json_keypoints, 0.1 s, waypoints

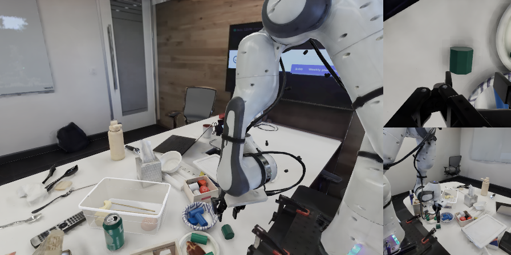R 348 28 90, 1 0 -100, 55 84 1, 56. Camera 79 545 657, 63 -70 -35, -74 -68 3
{"arm": {"points": [346.2, 27.4, 210.3, 327.1, -4.1, 90.0, 368.8, 59.4, 90.7]}}

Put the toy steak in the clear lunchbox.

{"arm": {"points": [354.2, 79.8, 232.1, 330.3, 44.0, 112.2, 376.7, 115.6, 111.9]}}
